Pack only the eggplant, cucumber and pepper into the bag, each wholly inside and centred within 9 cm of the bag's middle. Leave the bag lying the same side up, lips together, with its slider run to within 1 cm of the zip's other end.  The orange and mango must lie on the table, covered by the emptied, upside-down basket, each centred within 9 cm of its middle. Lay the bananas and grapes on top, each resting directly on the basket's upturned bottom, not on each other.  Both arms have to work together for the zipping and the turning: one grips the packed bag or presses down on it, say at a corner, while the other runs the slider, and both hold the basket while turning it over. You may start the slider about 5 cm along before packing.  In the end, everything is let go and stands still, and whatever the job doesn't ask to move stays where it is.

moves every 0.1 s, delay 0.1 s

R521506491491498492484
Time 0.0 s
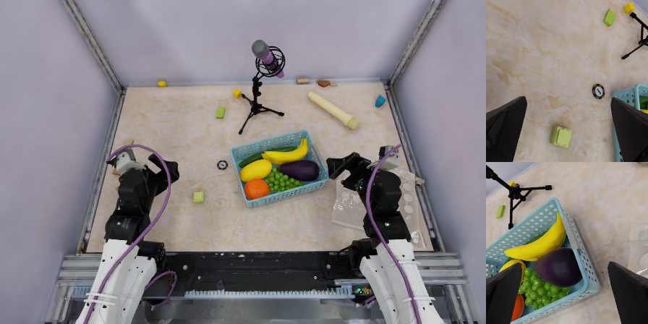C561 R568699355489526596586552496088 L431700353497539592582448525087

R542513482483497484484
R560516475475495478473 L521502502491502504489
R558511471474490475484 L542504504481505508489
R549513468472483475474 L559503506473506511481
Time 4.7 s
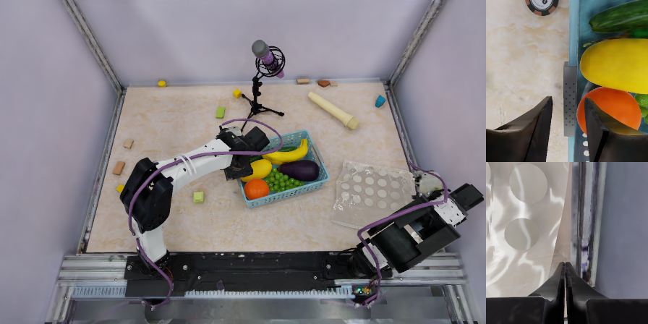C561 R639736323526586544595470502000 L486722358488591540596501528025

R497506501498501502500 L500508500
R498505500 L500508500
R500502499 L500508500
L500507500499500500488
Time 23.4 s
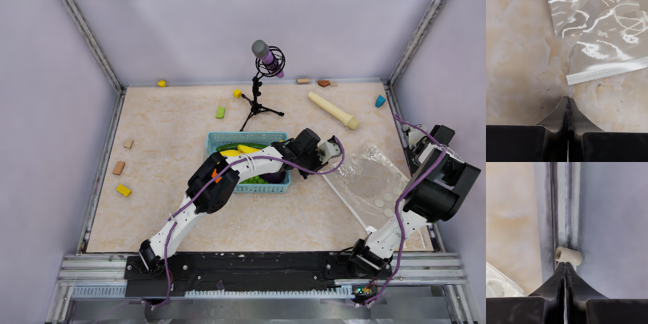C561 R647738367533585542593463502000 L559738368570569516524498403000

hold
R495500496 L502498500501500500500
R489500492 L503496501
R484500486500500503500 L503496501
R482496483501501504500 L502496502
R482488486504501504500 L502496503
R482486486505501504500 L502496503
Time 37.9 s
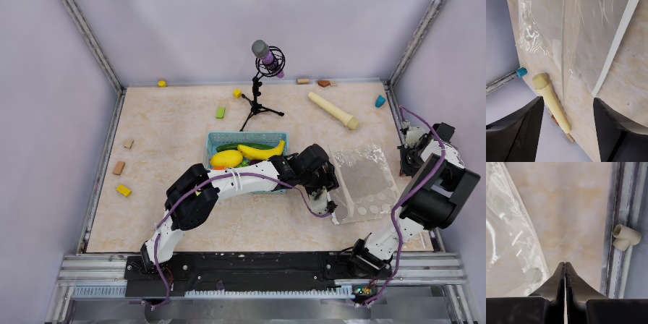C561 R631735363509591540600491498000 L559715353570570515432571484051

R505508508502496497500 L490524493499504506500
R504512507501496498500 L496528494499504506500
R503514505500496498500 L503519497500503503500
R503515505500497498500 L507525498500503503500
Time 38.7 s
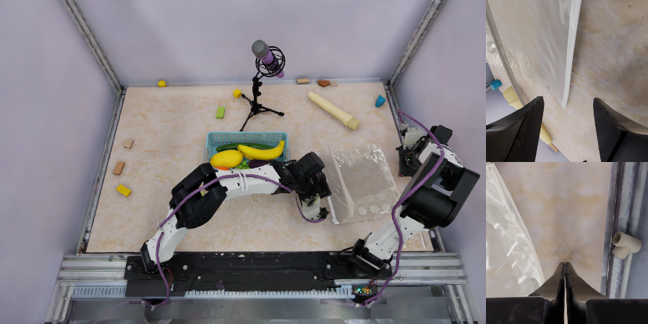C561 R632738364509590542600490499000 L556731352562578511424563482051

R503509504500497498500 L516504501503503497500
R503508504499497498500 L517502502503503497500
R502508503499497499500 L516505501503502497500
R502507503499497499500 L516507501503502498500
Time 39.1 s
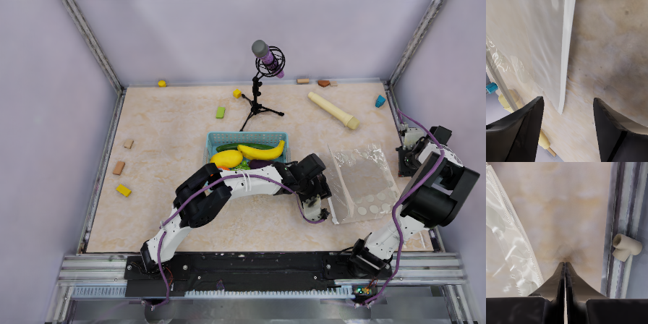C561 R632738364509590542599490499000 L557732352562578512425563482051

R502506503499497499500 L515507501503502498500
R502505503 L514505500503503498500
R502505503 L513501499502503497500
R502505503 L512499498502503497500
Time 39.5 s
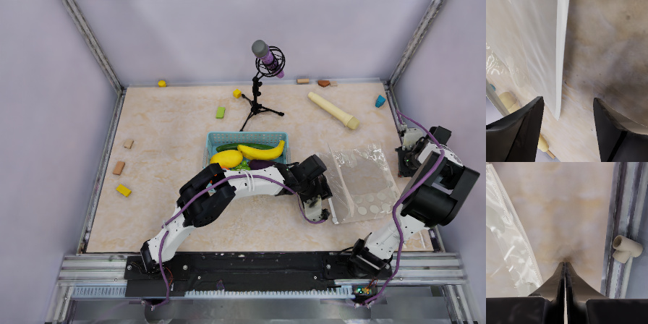C561 R632739364509590542599490501000 L558735353562578512424563482051

R502505503 L512498498502503497500
R502505503 L512498498502503498500
R502505503 L511499497502503498500
R502504503 L510499497502503498500
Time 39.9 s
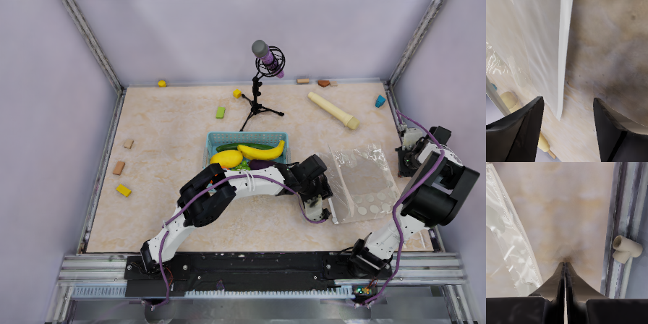C561 R632739364509590542599490501000 L560734354563577513425564482051

R502505503 L506500496
R502505503 L504500496
R502504503 L503500497
R502505503
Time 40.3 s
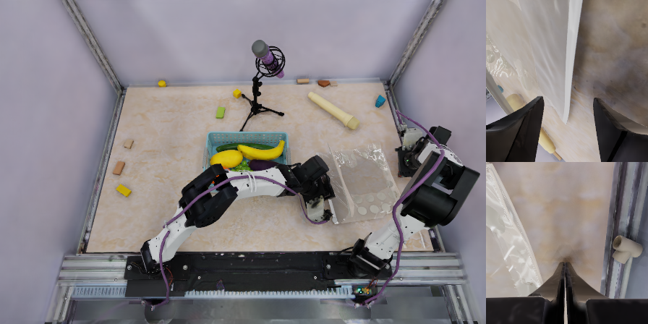C561 R632739364509590542599490501000 L561734353564576513426565485051

R502505503
R502505503
R502505503
R502505503
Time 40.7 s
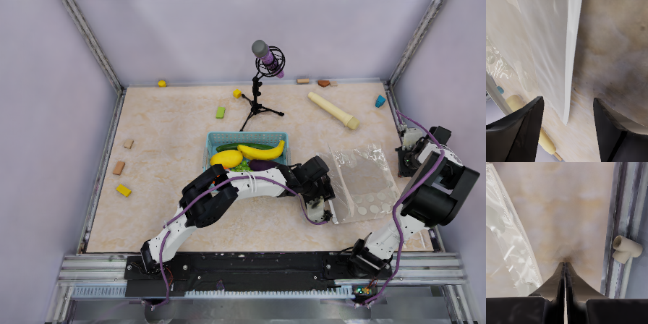C561 R632739364509590542599490501000 L561734353564576512426565485051

R501497501500499495500 L502500501
R501490500500499492500 L503500502499502500500
R501491499500500492500 L503501501
R508491499500500493500 L501502501
R513491498500500494500 L499504502499502502500
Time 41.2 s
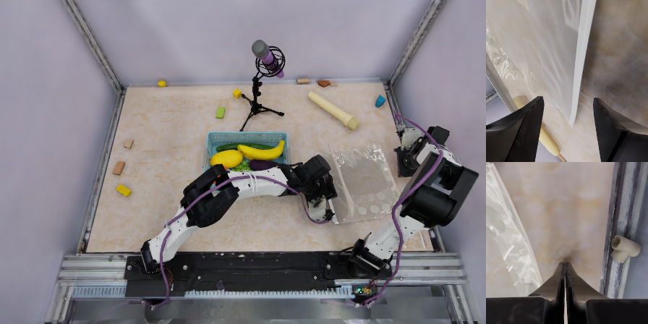C561 R632739364512590542599487501000 L563733353566575512427567487051

R516491498500500495500 L499505502499502502500
R515491499500500496500 L497506502499501503500
R514494499500501496500 L495507502498501503500
R512497500500502497500 L496507503498502503500
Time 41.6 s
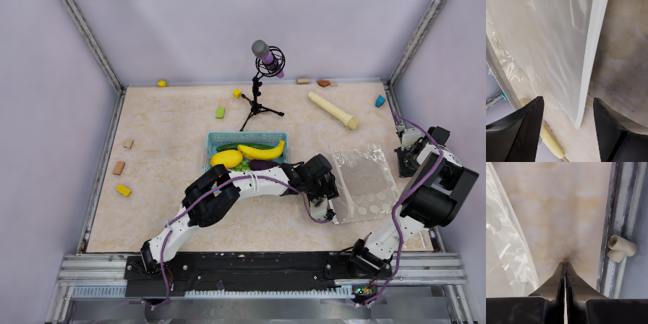C561 R633739364512590542599485503000 L565733353566574511427567489051

R509498502500501497500 L496506503498502503500
R509501502500501497500 L495506501498501503500
R508504502500501497500 L493507501498500504500
R508503502500501497500 L492507502498500504500
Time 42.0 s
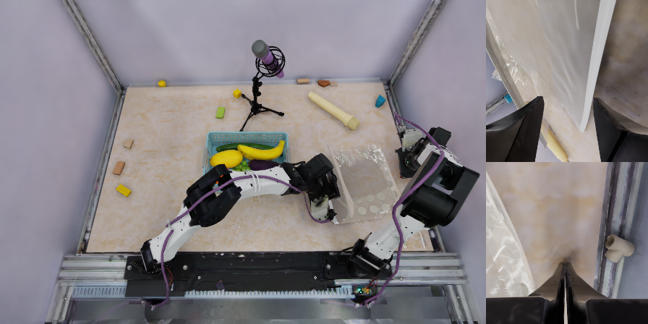C561 R634740364512590542599485503000 L566733353567574509427568490051

R507502501500502497500 L492507502498500504500
R506501500 L492507502498500504500
R505501498 L492506502498499503500
R504501498 L494504503
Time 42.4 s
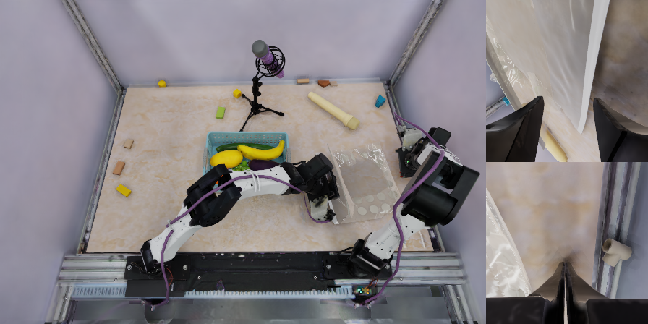C561 R635740365514589543599484503000 L565734353565575508425566490051

R504501497 L496502502
R503501497 L498501501
R502501497
R501501498
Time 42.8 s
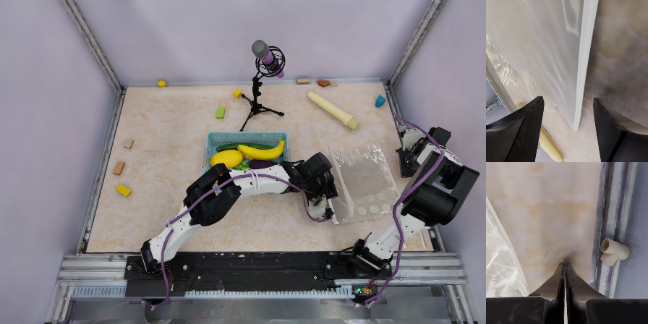C561 R635740365515589543598483502000 L564734354564576508425565489051

R501501498
R500501498
hold
L500503499
L501505499
L501507499
L501509499
R500501498 L502510498
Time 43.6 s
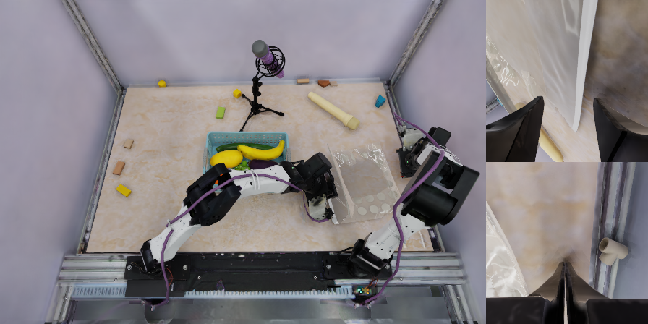C561 R635740365515589542598482502000 L564735354564576508425565489051

L502511498
L503510498
L503511498
L503509498
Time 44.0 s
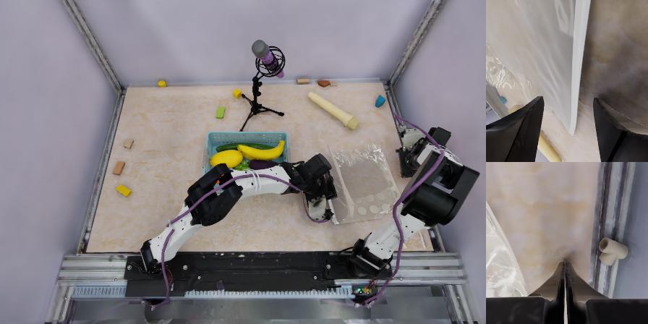C561 R635740365515589542598482502000 L565736354564576508425565489051

L502509498
L501509498
L500509498
L500509498
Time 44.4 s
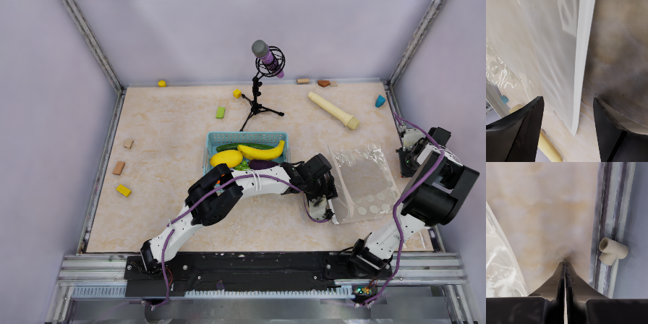C561 R635740365515589542598482502000 L565736354565576508425565489051

L500509498
L499509498
L500500500500500500500
L500500500
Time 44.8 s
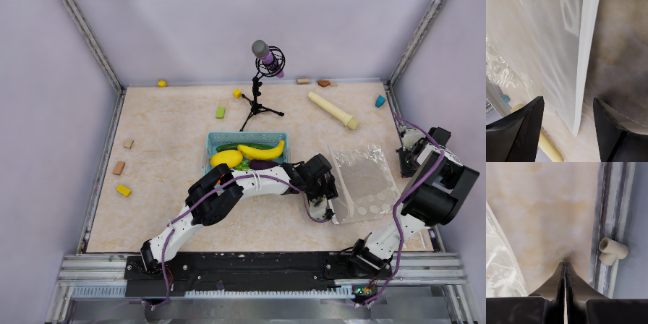C561 R635740365515589542598482502000 L566736354566575509426567490051

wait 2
L504501499
L509502499
L514502500499500502493
L515503498499500503493
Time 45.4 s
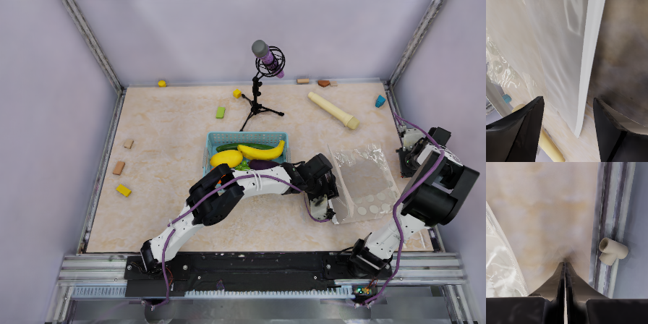C561 R635740365515589542598482502000 L568736355567574509427567490049

L513501496500500496489
L510498494501500487494
R498501499 L513496494501500485495
R495501500 L518494494501501486500
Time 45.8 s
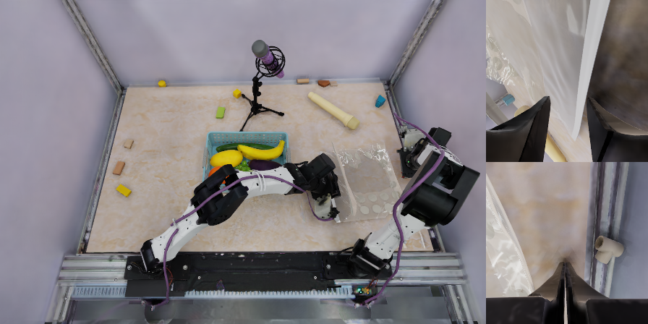C561 R637740364518589542598480501000 L571737356572569512432572491038

R495501500 L516494494499501492500
R495501500 L517494494499501493500
R495501500 L517494494500501494500
R495501500 L518494494500501494500
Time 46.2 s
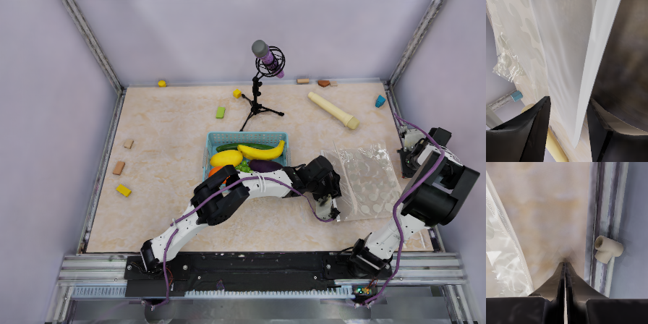C561 R637740364518589542598480501000 L573737357575565512436576490038

R495501500 L516493494500501495500
R496501500 L512494494499501496500
R496501500 L509494494499501497500
R496501500 L507495494499501498490
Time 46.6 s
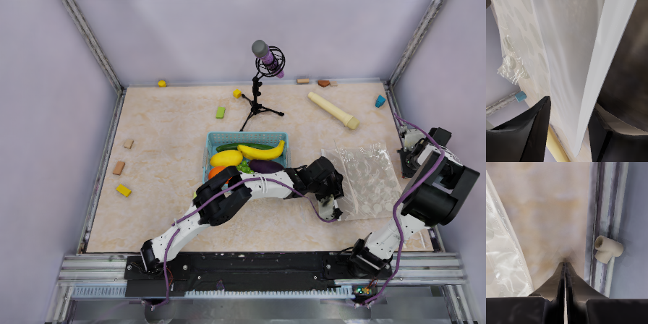C561 R637740364518589542598480501000 L575737357577563512438578491038

R496501500 L506495494499501499490
R496501500 L505496494499501499484
R497501501 L504494494500501499490
R497500501 L503494494500501499484
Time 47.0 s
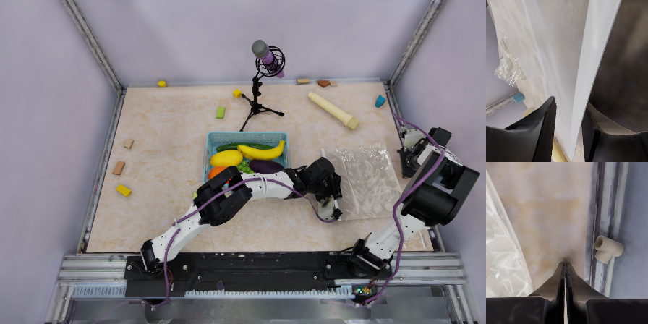C561 R637740364518589542598480501000 L575738356577563512438578490024

R497500501 L502494494499501500486
R497501500 L500496494499501501478
R496501499 L498498493498500502480
R496501499 L498498494498500502480
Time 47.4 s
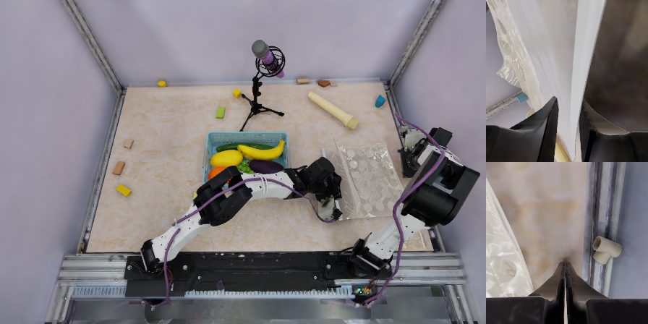C561 R637739365518589543598480500000 L576737356577562512438578492021

R496501499 L498498493498500502481
R496501499 L498498493
R496501499 L498498493497500502490
R496501499 L498498494497500502490
R496501499 L498498493497500502490
R496501499 L498498493497500502490
R496501499 L498498493497500502490
R496501499 L498498493497500502490
R496501499 L498498493497500502490
R496501499 L498498493497500502490
R496501499 L498498493497499502490
R496501499 L498496493497499502490
R496501499 L498493493497499502490
R496501499 L497491493497499502490
R496501499 L497489493497499502490
R496501499 L497486493497499502490
R496501499 L497484493497499502490
R496501499 L497484493497499502490
R496501499 L497485493497499502490
R496501499 L497488493497499502490
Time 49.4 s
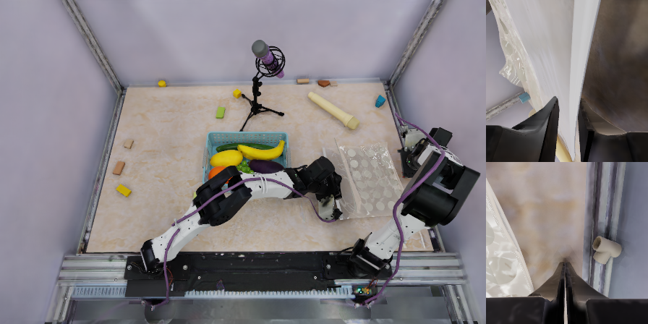C561 R637739365518589543598480500000 L576736356578562512439579493019

R496501499 L496490494497499503490
R496501499 L496492493497499503490
R496501499 L496493493497499503490
R496501499 L496493493497499503490
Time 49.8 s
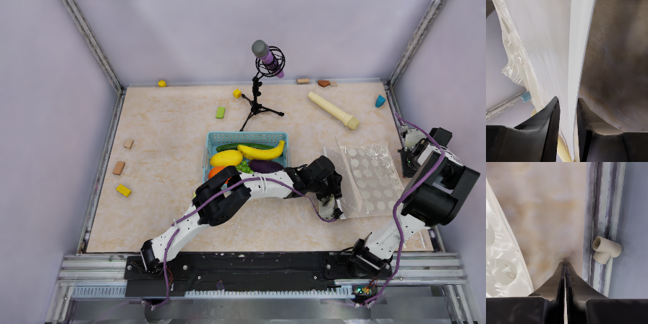C561 R637739365518589543598480500000 L576735356578561512439579493018

R496501499 L496493493497499503490
R496501499 L496493493497499503490
R496501499 L496493494497499503490
R496501499 L496493493497499503490
R496501499 L496493493497499503490
R496501499 L494494493497499503490
R496501499 L492494493497499503490
R496501499 L489495493497499503490
R496501499 L487497493497499503490
R496501499 L485501492496499504486
R497501499 L482508492495499506488
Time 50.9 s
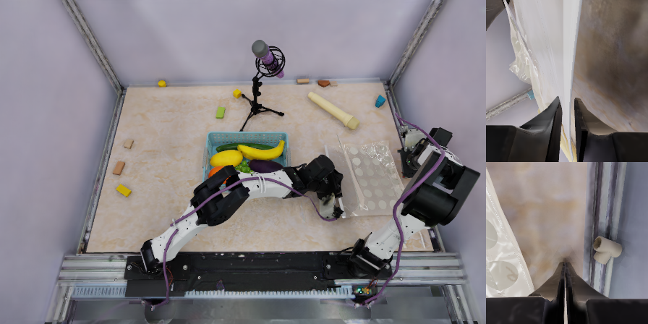C561 R637740364517589543598480501000 L577730356581557513443582495011

R498501499 L481513492495499508491
R498501499 L481518492494499510493
L481522491493499511494
L480525491493499513500
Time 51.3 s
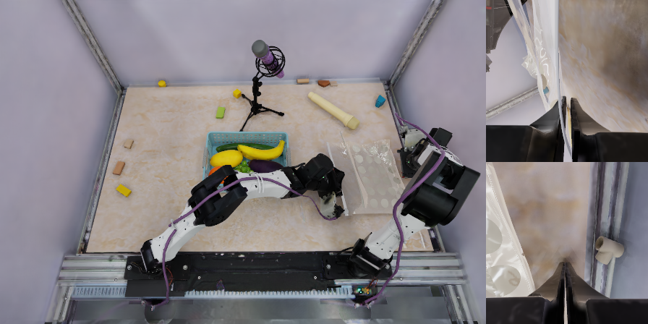C561 R637740364517589543598481501000 L577727356584553513447585497005

L480526491493499513500
L480526490493499513500
L480526491493499513497
L481526492493499513497
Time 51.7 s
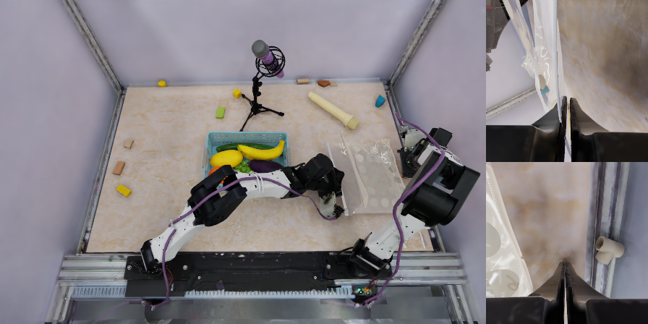C561 R637740365517589543598481501000 L577727356583554513446584496003

L482525493494499512498
L483524493494499512498
L486521493495499510499
L489516495496499508499
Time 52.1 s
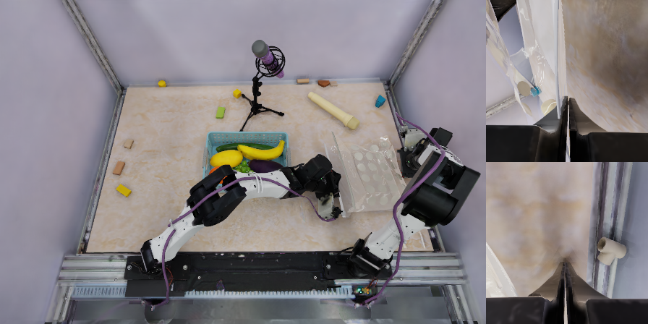C561 R636740365515589543599483501000 L573733355578562511439579492002

R502500499 L496504499498499503499
R502501499
R502501499
R502501499 L500498500499499500514
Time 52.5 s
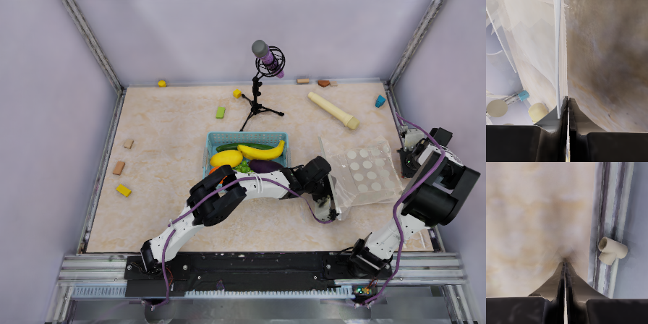C561 R636740365515589543599483501000 L572734354577563510438578492002

R502501499 L500497500499499500511
R502500499 L501496501500499499521
R502501499 L509485504503500494511
R502500499 L510483505504501494508
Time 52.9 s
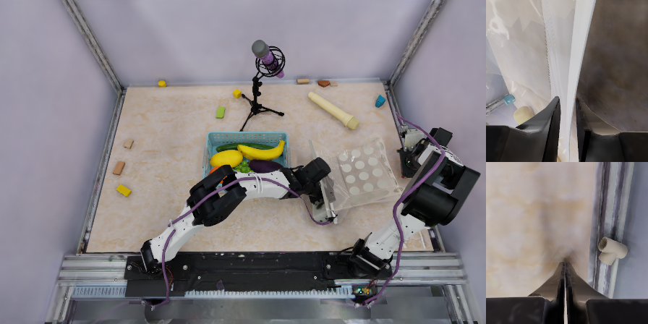C561 R636740365515589543599483501000 L568738353572569508432572486024

R502501499 L513480506506501492500
R502501499 L502470505506501492500
R502500499 L491460504505501492500
R502500499 L480451502505501492500
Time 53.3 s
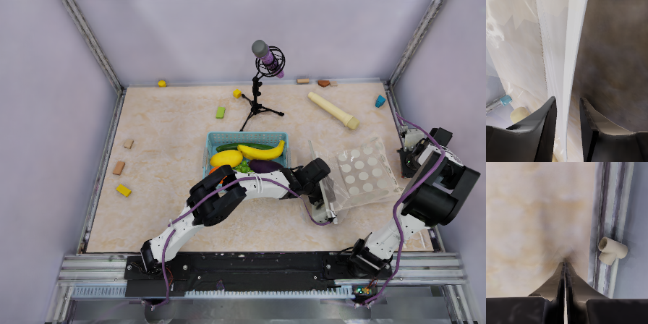C561 R636740365515589543599483501000 L567738352572569508432572486024

R502501499 L475442501505502492500
R502501499 L477427505506502491500
R502500499 L479418506506502491500
R502500499 L479417504505503492500
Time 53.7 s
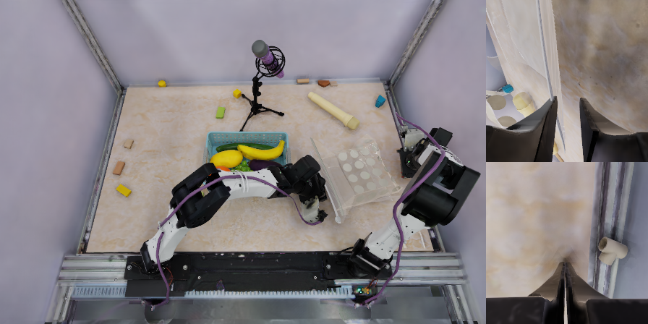C561 R636740365515589543599483501000 L557725352572569510433573486024

R502501499 L478420500504504493500
R502501499 L477435501500500496500
R502501499 L477447504496495497500
R502500499 L479463510488486499505
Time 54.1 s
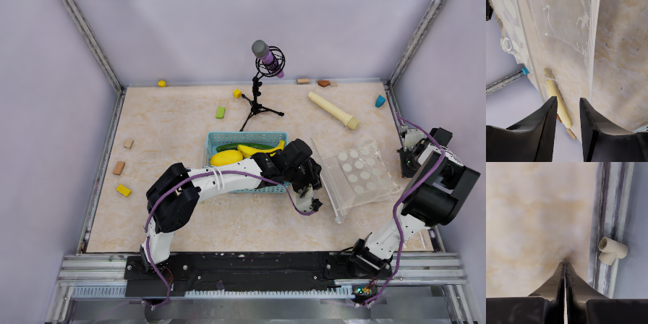C561 R636740365515589543599483501000 L550707352573567511434574484024

R502501499 L482470517482478498505
R502501499 L483474522478471498507
R502501499 L482478525476467498500
R502501499 L481486527474465499507
